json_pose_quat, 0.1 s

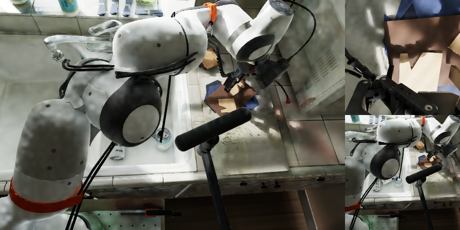R 499 -538 26, -3 -2 -100, -61 79 0, 87. Camera 29 -212 740, 42 -11 -90, -1 -99 11
{"arm": {"position": [0.499, -0.538, 0.026], "rotation": [0.018, 0.323, -0.946, 0.005], "gripper": 0.087}}

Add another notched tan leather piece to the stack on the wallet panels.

{"arm": {"position": [0.505, -0.535, 0.021], "rotation": [-0.003, 0.315, -0.949, 0.007], "gripper": 0.088}}
